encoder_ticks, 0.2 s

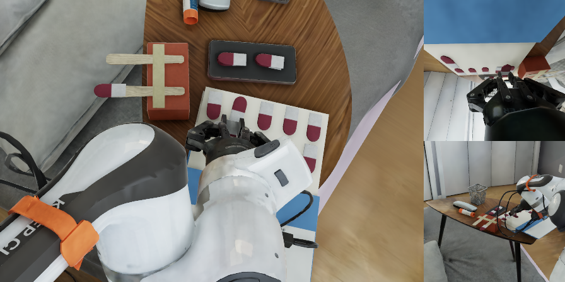R joints 77 -25 -125 -112 29 148 -70, 493 -508 40, 68 2 -73, 8 99 11, 25. Camera 299 -480 629, 27 0 -96, 10 -99 3
2923,1763,624,776,2375,3734,1256,25

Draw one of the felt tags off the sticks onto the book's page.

2942,1766,604,783,2351,3757,1267,0
